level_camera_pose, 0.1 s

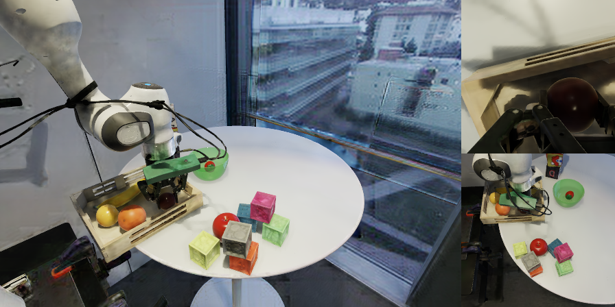R -196 468 553, -1 100 0, -86 -1 -51, 48. Camera 510, -1 48 88, 100 1 0
R451617388499600500414499449048

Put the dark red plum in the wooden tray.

R452620390500600500413500450008
